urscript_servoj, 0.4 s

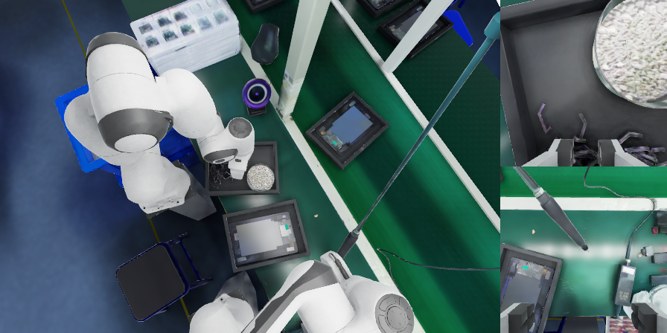R joints 0 -38 0 -158 -1 121 45, 334 -283 308, 2 -1 -100, 1 -100 1, 78. L joints -14 2 4 -172 -2 174 75, 296 233 64, 0 0 -100, -61 -79 1, 20. Camera 174 -65 1072, 13 24 -96, 89 -46 0
servoj([0.0009, -0.6710, -0.0017, -2.7613, -0.0183, 2.1090, 0.7804]) # right
rq_move(0) # right
servoj([-0.2470, 0.0401, 0.0741, -3.0075, -0.0399, 3.0441, 1.3158]) # left
rq_move(191) # left

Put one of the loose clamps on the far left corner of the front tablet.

servoj([-0.2432, 0.0737, 0.0616, -2.9974, -0.0772, 3.0678, 1.3406]) # left
rq_move(186) # left
